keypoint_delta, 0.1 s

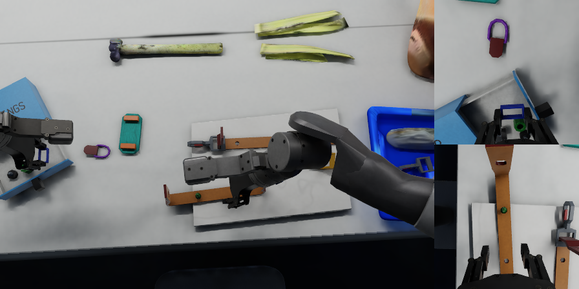R 19 757 128, -41 91 -5, -12 0 99, 47. L -387 781 206, 10 100 -1, 10 -2 -99, 33. Camera 850, 0 96 28, 100 0 0

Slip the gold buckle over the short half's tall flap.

R525466506497500499498499509 L527481490507500511509500488
